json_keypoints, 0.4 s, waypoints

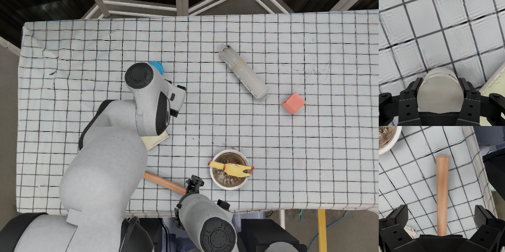R 236 76 142, 9 21 -97, -93 38 0, 82. L 532 143 33, -4 -11 -99, -95 31 0, 44. Camera 359 60 1004, 10 0 -99, 1 -100 0
{"right": {"points": [225.3, 50.4, 259.0, 283.3, 57.0, 142.5, 189.2, 95.3, 142.1]}, "left": {"points": [536.0, 156.6, 152.6, 501.2, 153.1, 33.4, 561.9, 133.1, 33.4]}}

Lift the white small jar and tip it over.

{"left": {"points": [537.0, 156.7, 213.4, 520.7, 147.0, 94.3, 543.3, 139.6, 94.2]}}
